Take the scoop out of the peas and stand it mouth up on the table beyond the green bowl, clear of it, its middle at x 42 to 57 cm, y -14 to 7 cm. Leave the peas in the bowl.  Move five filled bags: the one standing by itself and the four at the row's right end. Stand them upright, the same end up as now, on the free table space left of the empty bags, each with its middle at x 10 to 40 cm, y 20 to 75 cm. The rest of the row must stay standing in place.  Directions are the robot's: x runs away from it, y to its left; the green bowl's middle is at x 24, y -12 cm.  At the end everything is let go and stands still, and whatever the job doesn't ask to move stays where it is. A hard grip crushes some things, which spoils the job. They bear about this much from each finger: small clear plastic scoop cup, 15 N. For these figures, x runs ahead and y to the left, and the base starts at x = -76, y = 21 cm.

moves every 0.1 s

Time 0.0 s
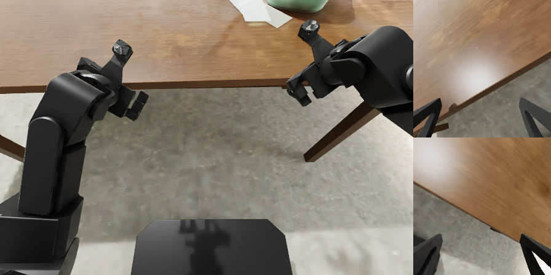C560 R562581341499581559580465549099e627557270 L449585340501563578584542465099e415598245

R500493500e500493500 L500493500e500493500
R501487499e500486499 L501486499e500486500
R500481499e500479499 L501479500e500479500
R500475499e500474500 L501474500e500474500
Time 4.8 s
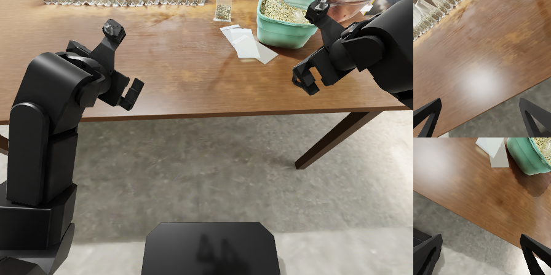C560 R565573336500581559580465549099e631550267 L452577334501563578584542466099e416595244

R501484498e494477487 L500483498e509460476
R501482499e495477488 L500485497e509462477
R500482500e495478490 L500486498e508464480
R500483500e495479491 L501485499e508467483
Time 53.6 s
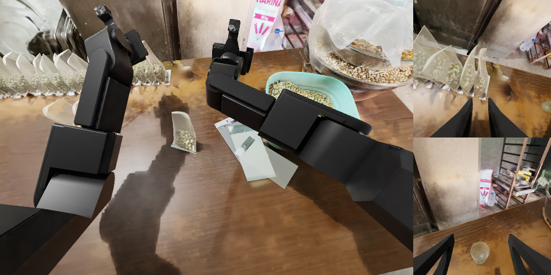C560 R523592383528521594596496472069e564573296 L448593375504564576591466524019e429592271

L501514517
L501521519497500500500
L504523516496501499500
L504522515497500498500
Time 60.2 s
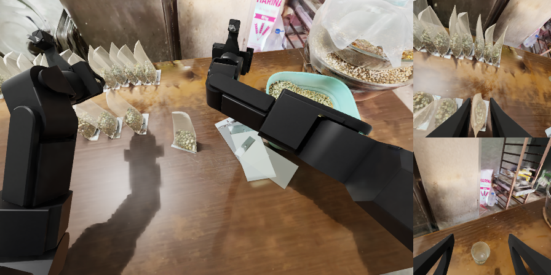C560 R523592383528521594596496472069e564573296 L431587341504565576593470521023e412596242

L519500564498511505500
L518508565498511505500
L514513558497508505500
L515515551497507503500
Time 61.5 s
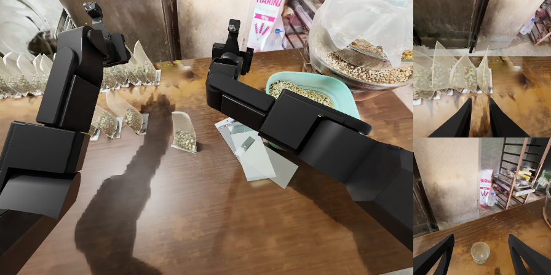C560 R523592383528521594596496472069e564573296 L438593373511569572598479505022e414586268

L504497501
L502498500
L501498500
L501498500
L501498500
L501498500
L501498500
hold
L503505509
L505512517501499501500
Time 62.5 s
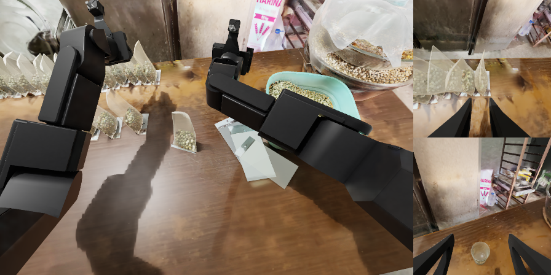C560 R523592383528521594596496472069e564573296 L440593376512567574598479503022e415586269

L505519518
L502523515
L498522514497499501500
L497519515
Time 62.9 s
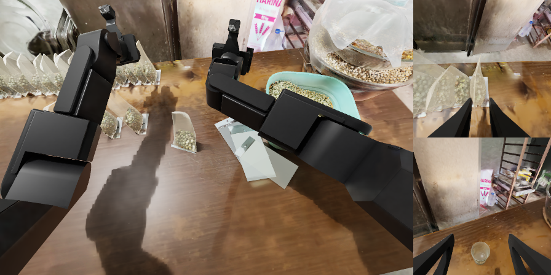C560 R523592383528521594596496472069e564573296 L442599383512567574598479503022e419585273

L498517513
L499517510
L498513504498499501495
L497508500498499501495
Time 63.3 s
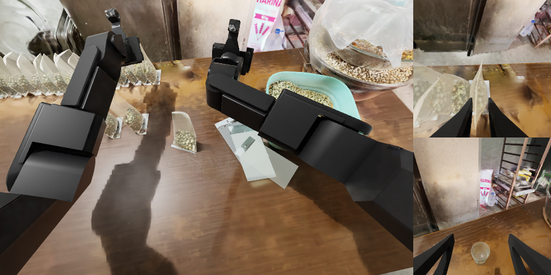C560 R523592383528521594596496472069e564573296 L443603386512567573598479504018e421584276

L497503500499499501492
L497503500499500501493
L497503500499500501494
L497503499499499500495
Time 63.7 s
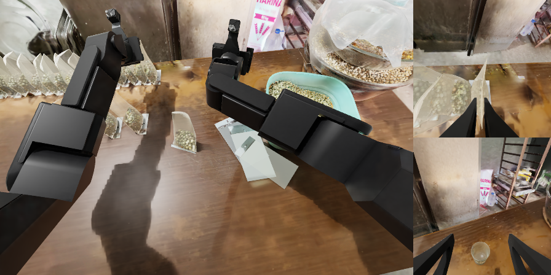C560 R523592383528521594596496472069e564573296 L443603386512568573598479504009e421583276

L497502499500499500495
L498502499500500500495
L498502499499500500495
L498502499499499500495
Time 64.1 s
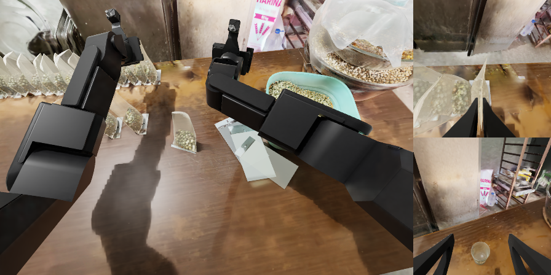C560 R523592383528521594596496472069e564573296 L442603386511567573598479504006e421583276

L498502500500499500495
L499502499500500500506
L501494499
L502486499
L504482500
L504479502
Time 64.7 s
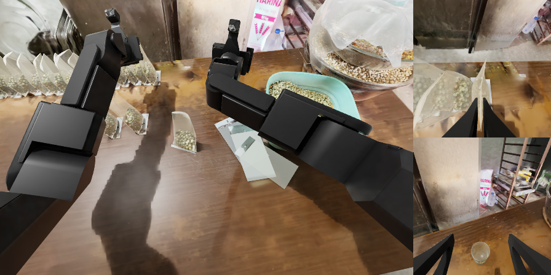C560 R523592383528521594596496472069e564573296 L442603385511570571598479506006e421583276

L504480503503501500500
L504480504504501500500
L503483504504501500500
L503485503503500500500
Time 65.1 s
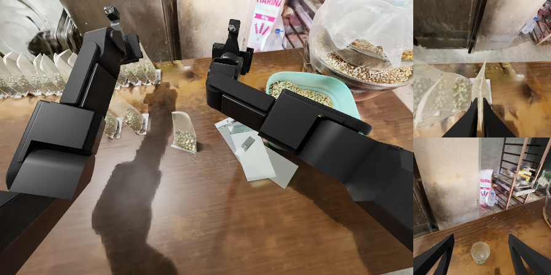C560 R523592383528521594596496472069e564573296 L442601385511570571598479506006e421583277

L502486503
L504485504504501500500
L503488503503501500500
L502494501
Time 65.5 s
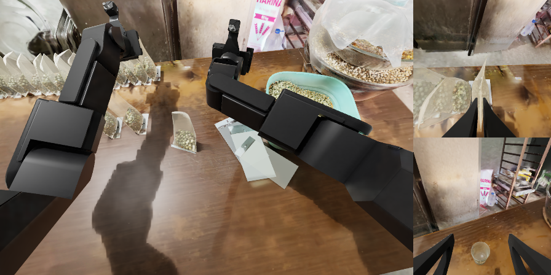C560 R523592383528521594596496472069e564573296 L443598386511568572598479505006e421583277

L501497500
hold
hold
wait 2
L500500484
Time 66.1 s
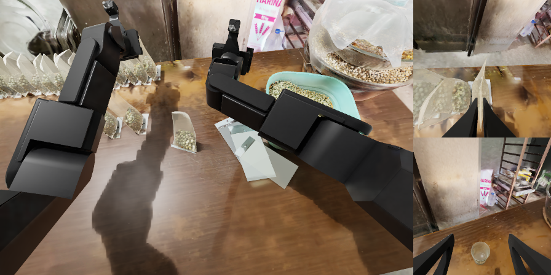C560 R523592383528521594596496472069e564573296 L444597386511568573598479504006e420584276

L501500469
L502504444
L496509428
L496503423501499501500
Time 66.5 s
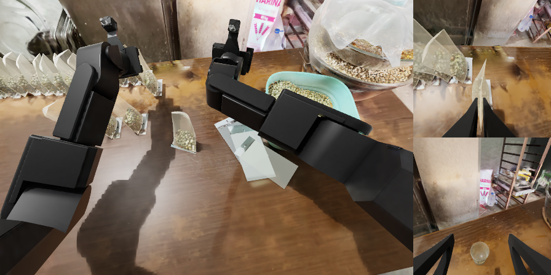C561 R523592383529521594596496472069e563573295 L446599364512569571598479504006e417592261

L501496425502498501500
L509494428502497500500
L512496430501497500500
L512505450
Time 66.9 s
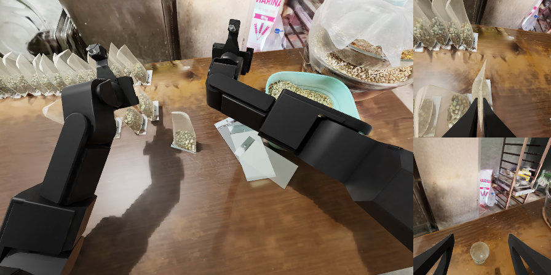C561 R523592383529521594596496472069e563573295 L448598337507568573598480510006e416599241

L510513469501500499500e507510467
L505518485e507507480
L504518491
L500513496498500500526
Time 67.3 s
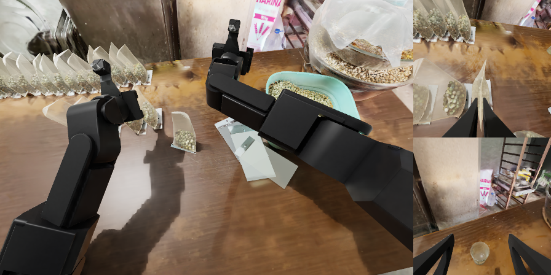C560 R523592383528521594596496472069e564573296 L451600333506566575597480510011e418602234

L499511496497500500526
L499511496497500500516
L499511496497500500500
L499511496497500500500
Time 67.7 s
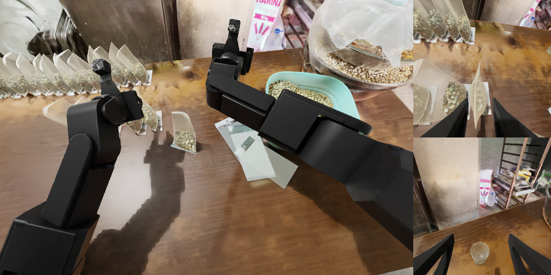C560 R523592383528521594596496472069e564573296 L451601333507566575597480509030e418602234

L498511495497500500500
L498510496497499500500
L498507498
L499502500
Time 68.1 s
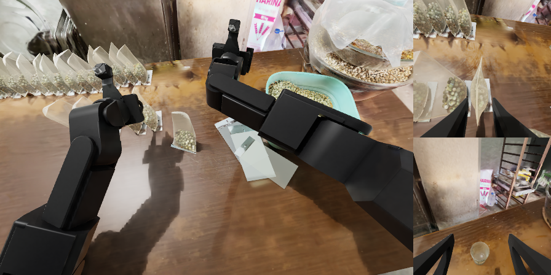C560 R523592383528521594596496472069e564573296 L451603332507567573597480510030e418602233

hold
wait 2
L497487499
L495475499
L490454491503500501540
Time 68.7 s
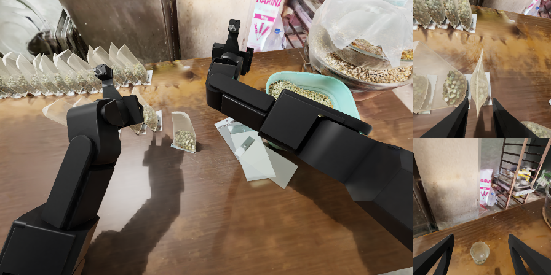C560 R523592383528521594596496472069e564573296 L451602329508572569597479511038e418601233

L486438483506500501540
L487445470507500501525
L491460461507500501506e475488482
L496476465504501501500e477489481
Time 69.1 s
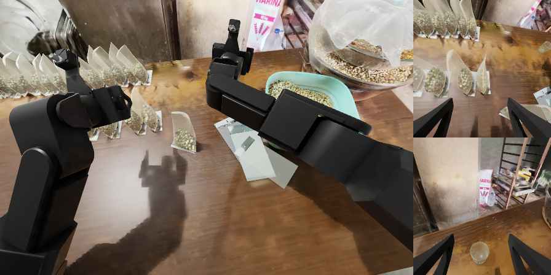C561 R523592383529521594596496472069e563573295 L445586318507569572597478512069e410598232

L497486473502503502500
L502488489503502500500
L502493494
L501494498
